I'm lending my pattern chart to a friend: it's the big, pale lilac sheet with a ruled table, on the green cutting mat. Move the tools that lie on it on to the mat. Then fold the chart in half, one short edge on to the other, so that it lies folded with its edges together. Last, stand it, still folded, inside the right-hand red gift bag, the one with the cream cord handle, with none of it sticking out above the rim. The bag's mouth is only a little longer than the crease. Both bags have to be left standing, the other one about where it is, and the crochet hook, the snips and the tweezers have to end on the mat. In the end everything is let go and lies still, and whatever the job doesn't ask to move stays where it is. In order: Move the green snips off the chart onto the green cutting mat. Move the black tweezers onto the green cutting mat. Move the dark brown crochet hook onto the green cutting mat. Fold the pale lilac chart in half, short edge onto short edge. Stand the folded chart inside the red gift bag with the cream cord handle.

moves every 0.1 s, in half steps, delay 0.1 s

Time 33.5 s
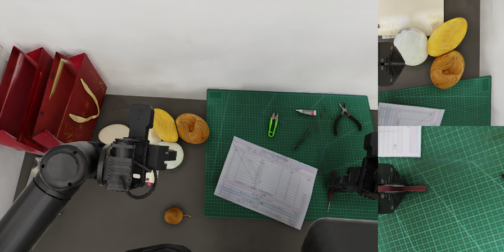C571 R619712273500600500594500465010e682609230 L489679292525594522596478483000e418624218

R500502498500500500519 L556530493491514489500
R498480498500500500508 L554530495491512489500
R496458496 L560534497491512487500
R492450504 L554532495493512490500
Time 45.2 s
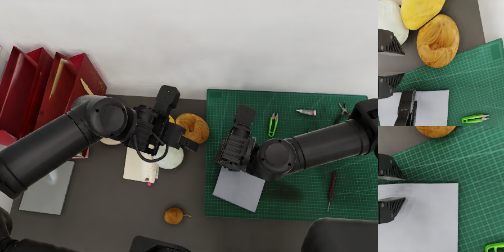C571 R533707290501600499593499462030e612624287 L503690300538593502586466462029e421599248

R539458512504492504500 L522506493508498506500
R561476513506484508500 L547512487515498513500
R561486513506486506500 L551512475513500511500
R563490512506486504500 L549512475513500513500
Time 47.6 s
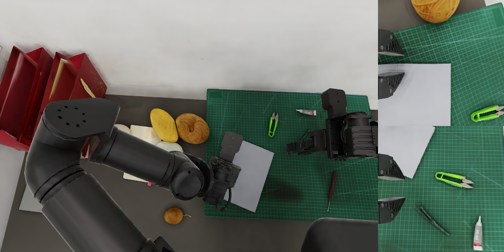C571 R584695299483598509599517499030e669608259 L531710290513594531592500462029e445606281

R506500500 L502506502
hold
hold
hold
L502500502500500500471
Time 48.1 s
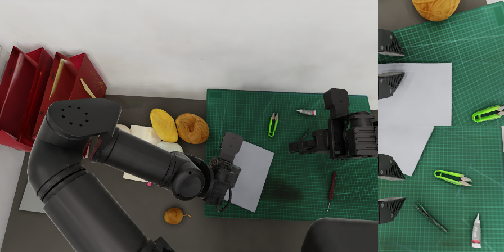C571 R585695299483598509599517499030e669608259 L531711290513594531592500462029e445607281

L502500502500500500471
L500500502500500500479
L500500500500500500492
L500500500500500500492
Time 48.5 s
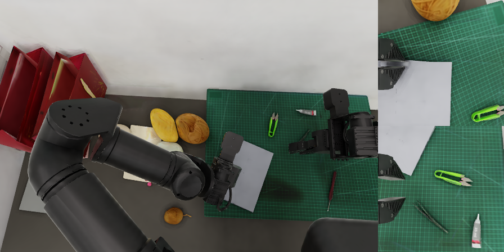C571 R585695299483598509599517499030e669608259 L531711291513594531592500461009e446606281

L500500500500500500492
L504462502
L508424502
L526400509
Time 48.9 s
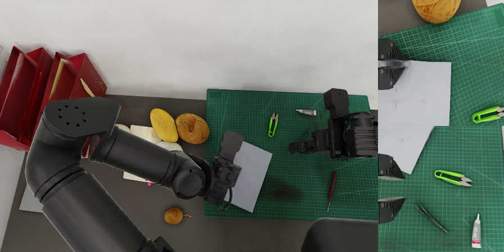C571 R585695299483598509599517499030e669608259 L531707290512595530593500462009e445604281

L533400512
L526436509
L514472507
L502498496
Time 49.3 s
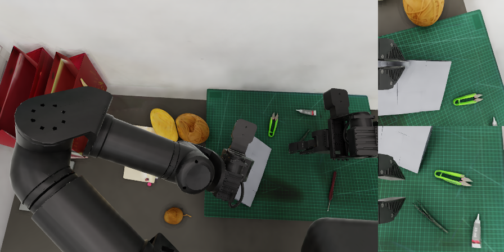C571 R585695299483598509599517499030e669608259 L535692292513594531593500462009e445596279

L502498496
hold
hold
hold
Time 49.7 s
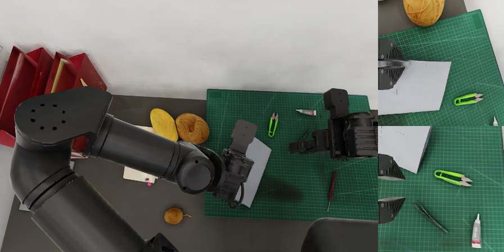C571 R585695299483598509599517499030e669608259 L535692292513594531592500462009e445596279

hold
hold
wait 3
L499456510500494500492
L499410518500488500492
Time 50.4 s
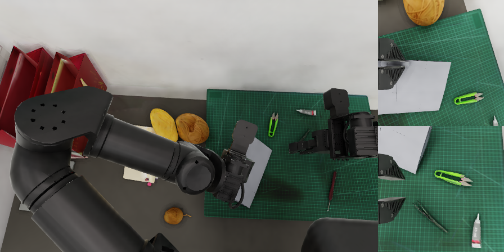C571 R585695299483598509599517499030e669608259 L535691292512594531593500462009e444595279

L498382534504486498492
L492384538506486498492
L481388547508486504492
L475392555507486512492
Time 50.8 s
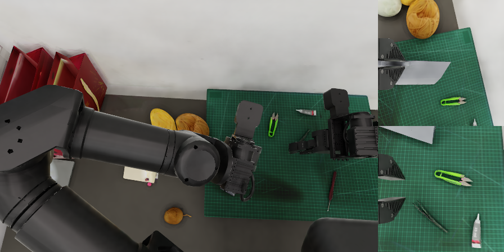C571 R585695299483598509599517499030e669608259 L533671296508595532596501472009e441585273

L466396562507488514492
L460402564507490514492
L445410561507490512492
L435418556507490512492
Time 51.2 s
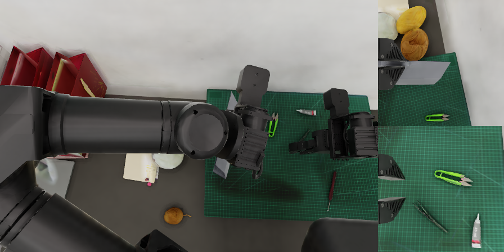C571 R585695299483598509599517499030e669608259 L524652307495594535597513479009e441577269

L433438544505492510492e482476461
L438454535504496508492e476498471
L434462526502498508492
L463478516
